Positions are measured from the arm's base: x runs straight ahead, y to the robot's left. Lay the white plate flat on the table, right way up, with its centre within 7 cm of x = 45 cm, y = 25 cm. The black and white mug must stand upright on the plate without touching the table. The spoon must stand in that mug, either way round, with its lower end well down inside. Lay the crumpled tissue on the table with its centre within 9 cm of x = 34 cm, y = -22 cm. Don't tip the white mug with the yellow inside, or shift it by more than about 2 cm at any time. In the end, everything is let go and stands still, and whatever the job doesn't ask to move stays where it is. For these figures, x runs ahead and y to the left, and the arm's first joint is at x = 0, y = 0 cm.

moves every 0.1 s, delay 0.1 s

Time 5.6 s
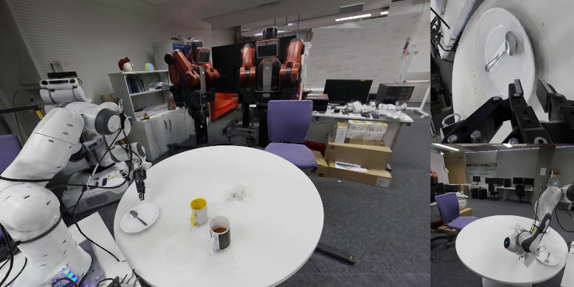C524 R385662439523559422484581557024e379533412

R500512498
R500512498
R500512498
R499513499
R499513500
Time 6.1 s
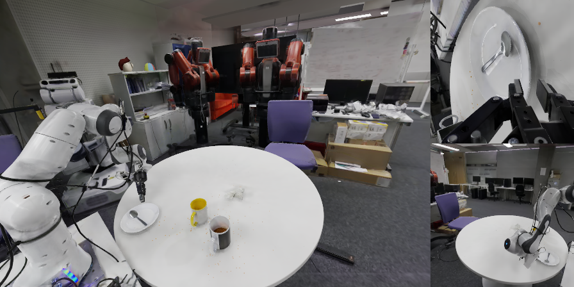C524 R385665438523559422484581557024e379535412

R499512500
R499513501
R499513502
R499511502
R498512503
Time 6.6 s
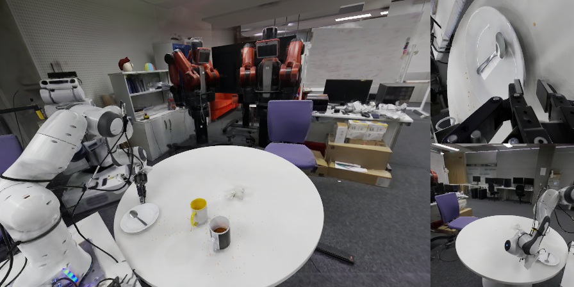C524 R385668437522559422484581557024e380536413

R498513503
R500500500500500500500
hold
hold
hold
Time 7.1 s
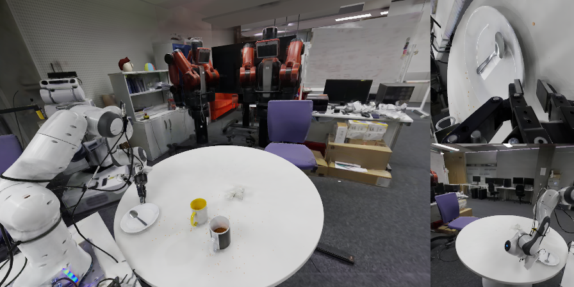C524 R385668437523558422484581556024e380536413

R501501494
R502501488
R504501483
R504501479
R504501479
R503501481
R502502486503500501476
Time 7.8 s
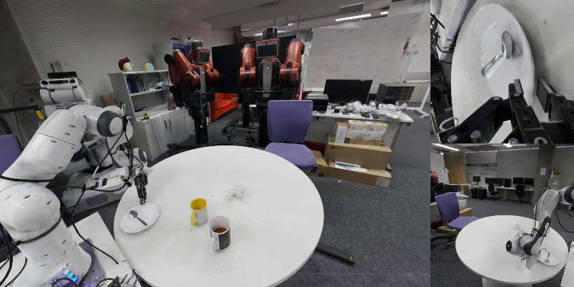C524 R387668433523556421485583554024e380536413

R501502490503500502476
R500501493503500502478
R501499494502500501489
R501498496502500501495
R501498496502500501495
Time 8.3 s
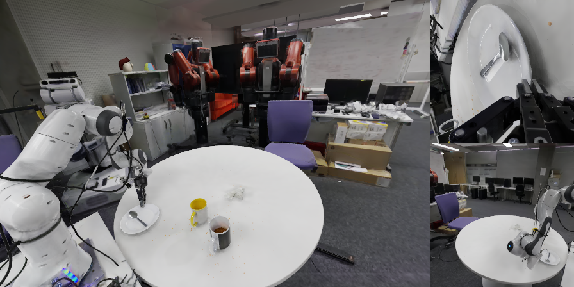C524 R387669431523557421485582555006e380535412

R500498496502500501495
R500499497
hold
hold
R498501501
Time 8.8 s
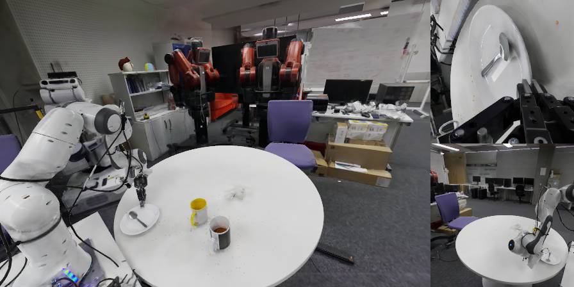C524 R387668430523558422485581556006e380533411

R498494501
R498486502
R499471502
R499457502
R499449501
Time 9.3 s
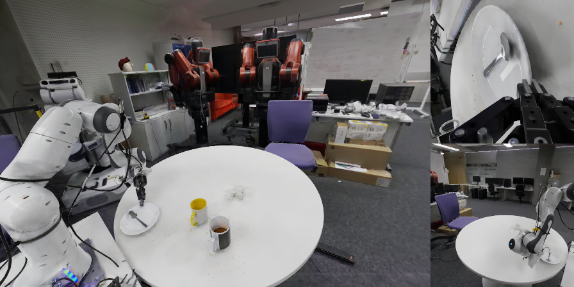C524 R387665431523560423484580558005e379530409

R498444498
R498455494497501501495
R497467493496501501495
R497479492496501501495
R497486493495501501495
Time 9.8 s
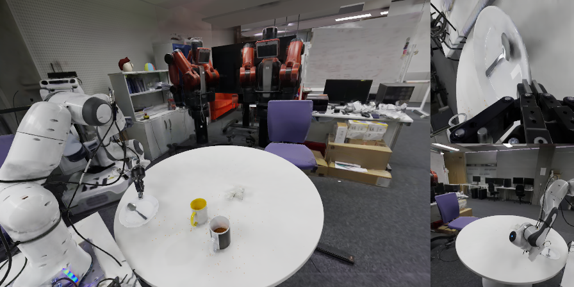C524 R388654432524562425484579560005e377522404

R496488494495501501495
R497488495496501501495
R497489497496501501495
R498491500
R499494502
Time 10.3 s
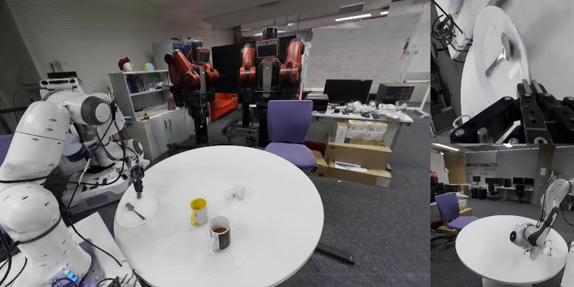C524 R387652429522559422484581557005e377521403

R500497503
R500499503
hold
hold
hold
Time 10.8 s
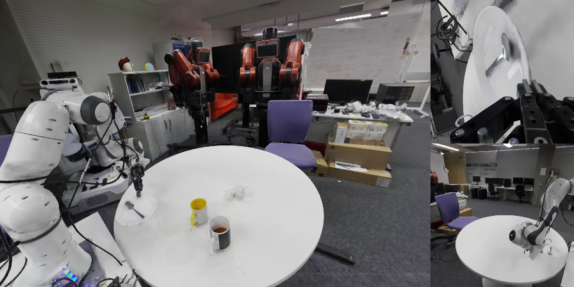C524 R387651430523559422483581556005e377521403

hold
hold
hold
R501502500
R501502500
R501502500
R501502500
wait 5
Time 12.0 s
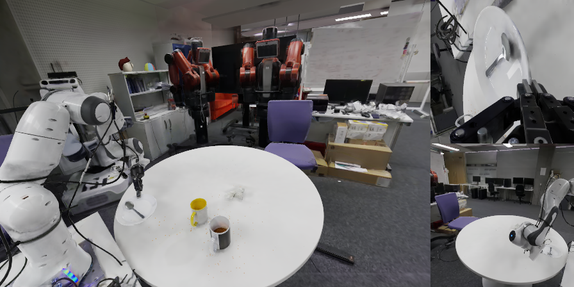C524 R387651430522558422484581556005e376522404

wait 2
R496501511501496500495
R493502522501491500495
R489504535501485500495
R487505543500481499495
R489505540499482499495
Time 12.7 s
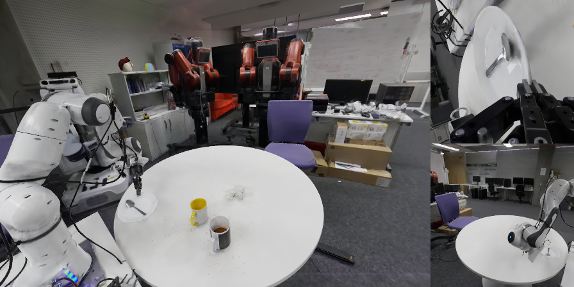C524 R384652438530560426478580556005e374524406

R489506542499482500495
R491507544499481500495
R493506543500482500495
R492506545500481500495
R490506546499480500495
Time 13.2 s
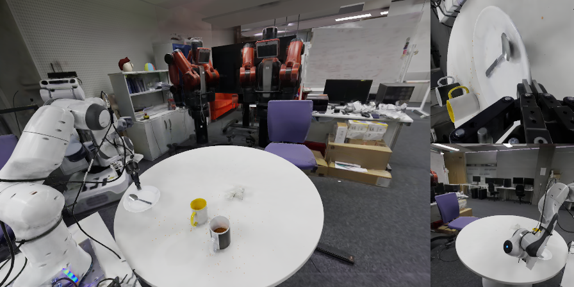C524 R379653453546560434467580550005e367530413

R490505544499481500495
R489507545499481500495
R489508547499481500495
R492508543499483500495
R493512540499484500495
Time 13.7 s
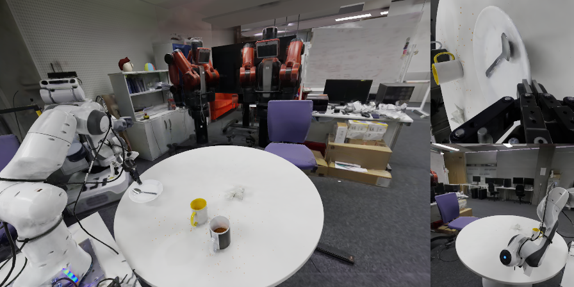C524 R373655469559560447456580541005e360537417

R494517538500485500495
R497521530500488500495
R500524522500491500495
R502526515500494500495
R504526511500496500496
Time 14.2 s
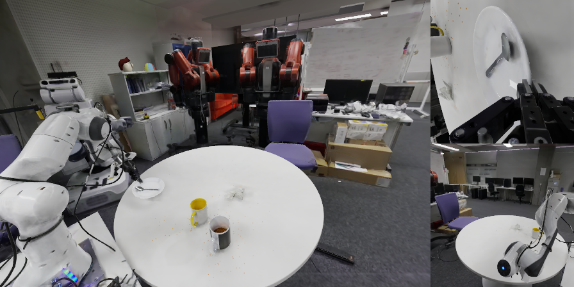C524 R370661477565560453451580535005e356544421

R505522510501496500496
R504518509501497500496
R504513509501497500496
R503511508501497501495
R502510507501497501519
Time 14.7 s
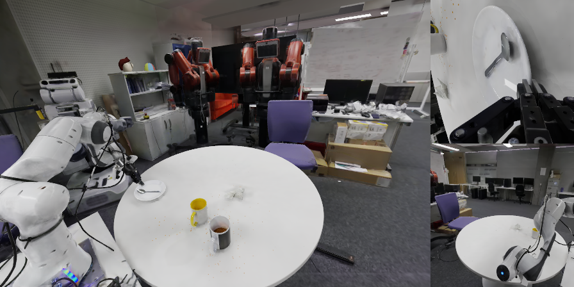C524 R371666477566559453452581534005e356548423

R502509507501497501519
R502509507501497501519
R502509506501497501509
R502508506501497501500
R502507505501498501500
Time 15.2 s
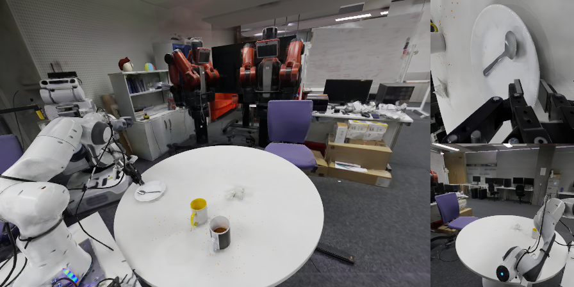C524 R371667478567559454452581534024e355549423

R501505504
R501504502
R500503501
hold
hold
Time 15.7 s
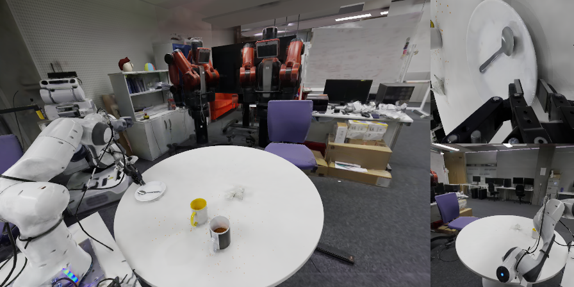C524 R371668479567560456451580534024e355550423

R495499503
R490497506
R485491509501501501500
R481486510
R484481505502505504516
R489479500502509507516
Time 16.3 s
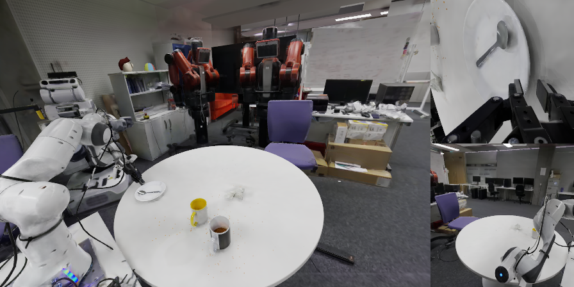C524 R368667484566562458449578536026e355549423

R499481492504514511514
R508484487507517514500
R515488484509520517500
R518491479510521517500
R517492475511522517500
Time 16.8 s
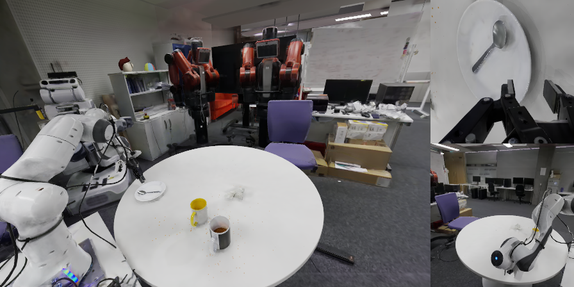C524 R372664484548575454445566551041e363544420

R514492473511522517500
R511492472511521516500
R510491473511521516500
R510491473511521516500
R511491472510522516500
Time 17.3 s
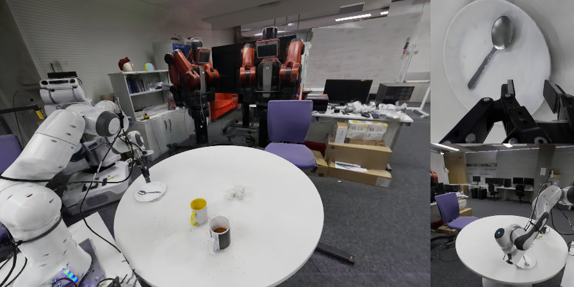C524 R380664481518589458448545572041e378534412

R511491472510521516500
R511491473510520517500
R510491475510520517500
R510490476510520517500
R510490477510520517500
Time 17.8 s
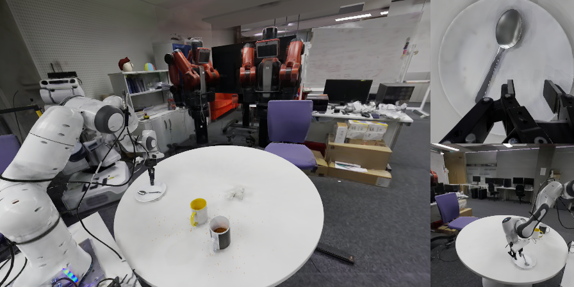C524 R388665476489595470461524589041e390528402

R509489478510518516500
R504489481507514512500
R501489483506512510500
R497490486505511509500
R496490488504510508500
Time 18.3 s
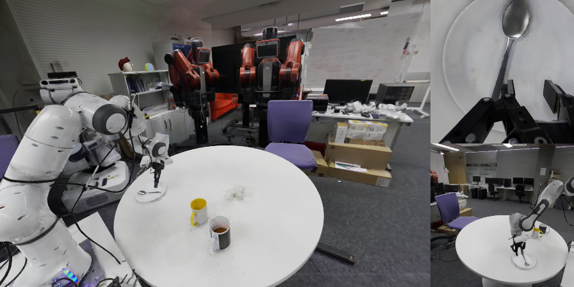C524 R394665472470594484476509597041e399525393

R497490488504509507500
R499490488504509507500
R499490488504509507500
R499490488503509507500
R497490489502506505500
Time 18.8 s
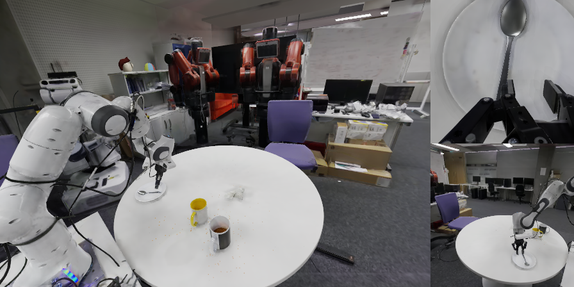C524 R396664470461592493485501599041e403525389

R494490491501504504500
R492490494500503502500
R490491495
R490491495
R491491494
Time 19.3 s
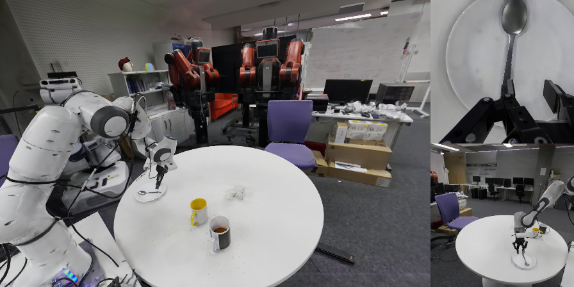C524 R396664470459591495487500599041e404524387

R494492494
R497493495
R500496496
R500498498
hold
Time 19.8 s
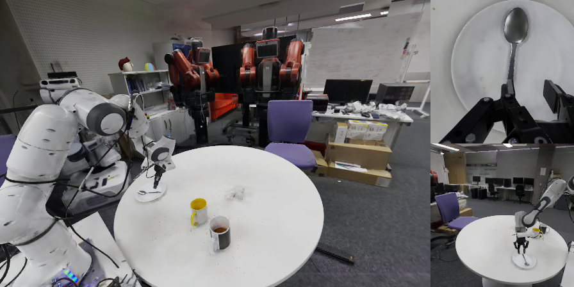C524 R395662468458591495488500599041e403522386

R500501502
R500502502
R500501502
R500501502
R500501502
R500501502
R500502502
R500502502
R500502502
R500502502
R500502502
R500501502
R500501502
R500501502
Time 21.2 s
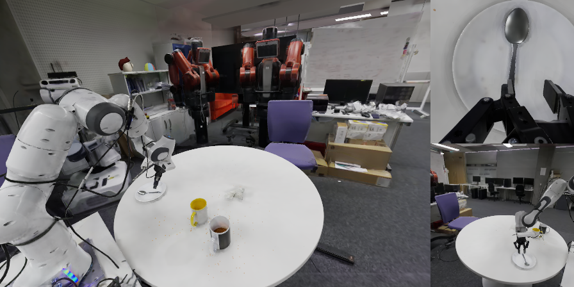C524 R395662468458591495489500599041e403522386

hold
hold
hold
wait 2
R500502498500503500500
R500505496500507500500
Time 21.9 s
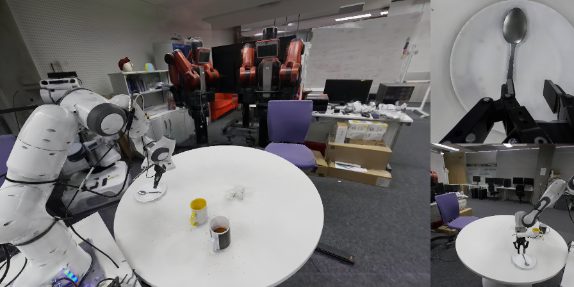C524 R395662468458591495489500599041e403522386

R500507494500511500500
R500507492500510500500
R501507489500507500500
R502507488500504500500
R502507488
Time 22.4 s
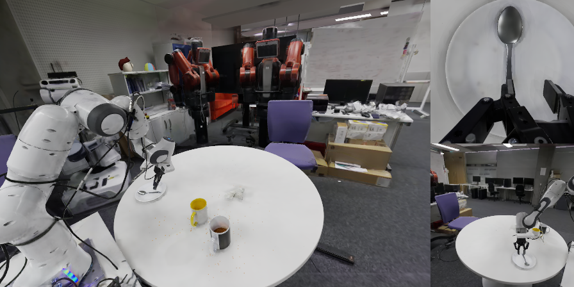C524 R394664468458591499498500600041e403523386

R502506489
R501507490
R501507489
R501508489
R502509490
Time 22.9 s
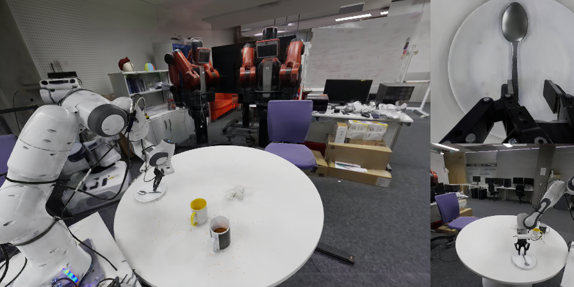C524 R394667466458591499499501600041e404523386

R502509492
R502509493
R502508494
R502508494
R502507494
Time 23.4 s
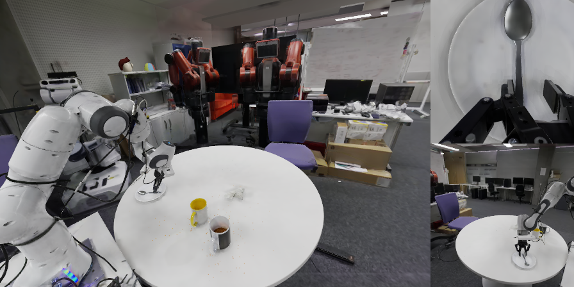C524 R394669466457590500500501600041e405525386

R502507495
R502507495
R503507495
R503508495
R500500500500500500500
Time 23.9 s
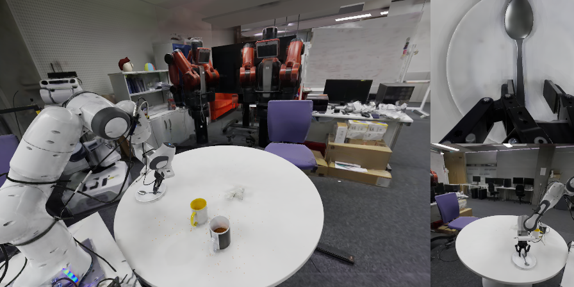C524 R394670466457590500501501600041e405525386

hold
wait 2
R501500499500500500460
R501500499500500500460
R501500499500500500462
R501501497500500500473
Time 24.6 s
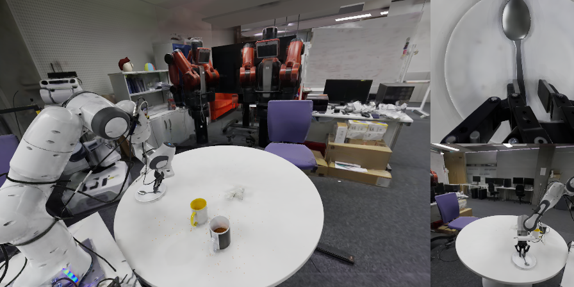C524 R394670466457590500501500600018e405525387

R501501497500500500483
R501501497500499500490
R501501497500499500490
R501501497500499500490
R501501497
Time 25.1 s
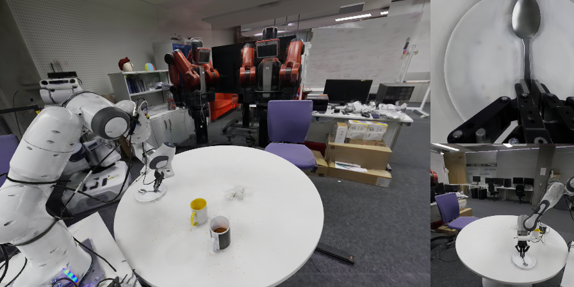C524 R394670466457590500502500600010e405525386

R501501497
R501501497
R501501497
R501501497
R501501497
R501501497
R501501497
R501501497
R501501497
R501501497
R501501497
R503492494500498499490
R505484492501497498490
R513471482503494495490
R520459472505491493490
R529451456507487489490
R535447444509485487490
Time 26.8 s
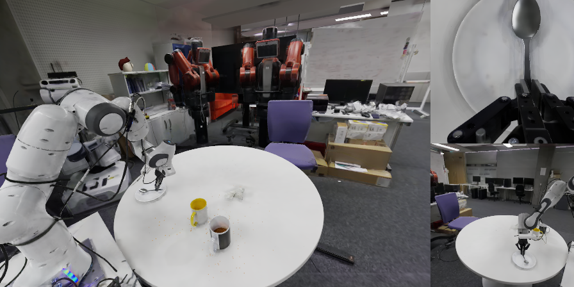C524 R399664463461592502494495600010e401519382

R538447436510483485490
R539449432510482484490
R538451430510481483490
R538452431510481482490
R538453431510480481490
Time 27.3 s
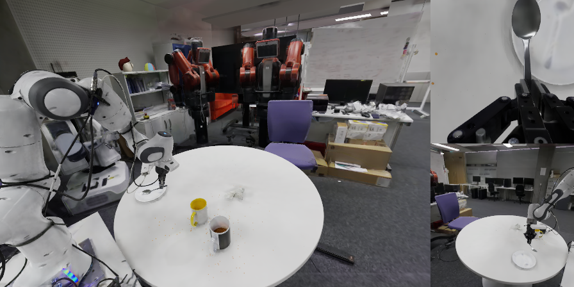C524 R415647444475596510472482594010e386503367

R539454430510480480490
R534459436508482481490
R530465443506484482490
R526469449504486484490
R518478461502489489490
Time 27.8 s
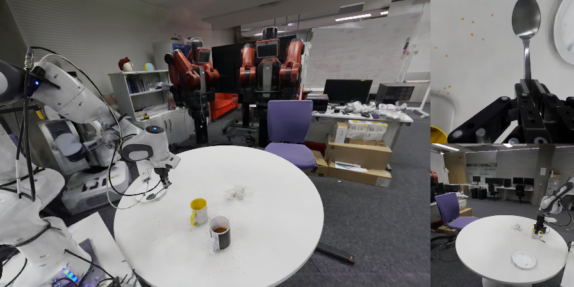C524 R429633425491597521449478583010e364495360

R519482464503490490490
R521484465504489491490
R525485463505488491490
R518488471503490493490
R520492472503490492490
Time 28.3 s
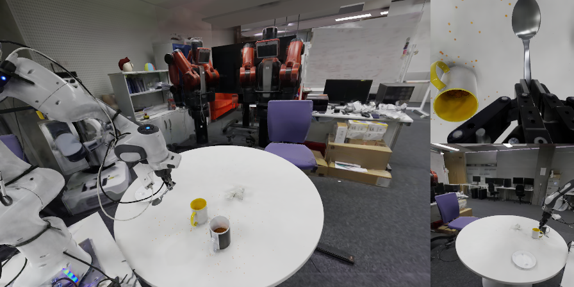C524 R440627413500596527437479575010e356494357

R522494473504489492490
R528495470505488491490
R523497475504490492490
R526499475504490492490
R530501476504489491490
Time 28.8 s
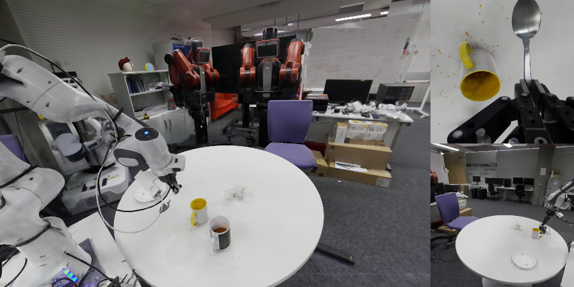C524 R449624404505594533427481566010e357494354

R536503474505488491490
R531504480504490493490
R535504482505490493490
R539503484506489492490
R545501482506488491490
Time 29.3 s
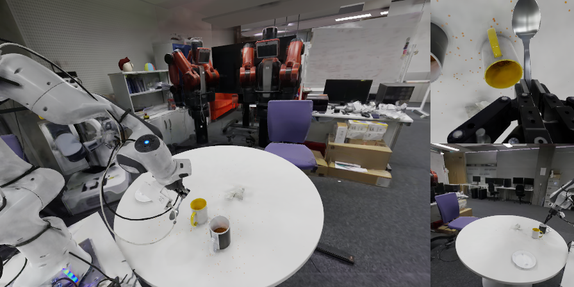C524 R460624395511591541418485555010e363494352

R536502486505490493490
R538500490505490494490
R540498494506488494490
R546496494507487493490
R538498495506490494490
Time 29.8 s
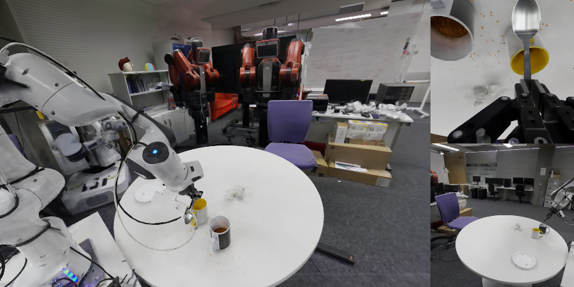C524 R474622391515587548410491544010e372495351

R540498496506490494490
R538498498506489494490
R538497500506489495490
R535498499506491495490
R526500499505493497490
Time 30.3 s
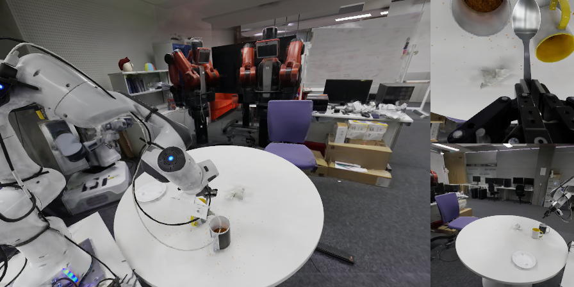C524 R487620390516582555406497533010e381498350

R521501499504494497490
R518501500503494498490
R516500500503495498490
R515500500503495499490
R513500499503496499490
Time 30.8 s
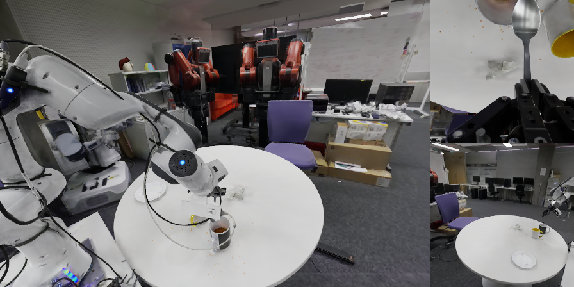C524 R494619390517580558404499528010e387500349

R512500498503496499490
R512501498503496499490
R511501498503496499490
R508502498503497499490
R505502498502497500490
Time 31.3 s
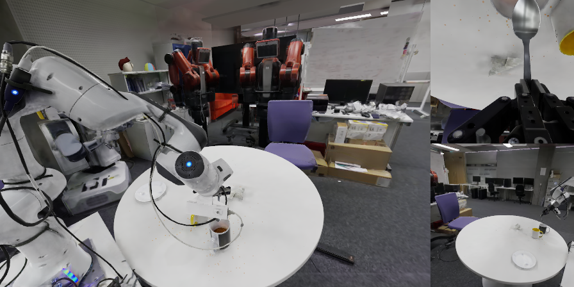C524 R498618390517578560403501526010e389501349

R503502499
R502502499
R501502499
R500502498
R500503498
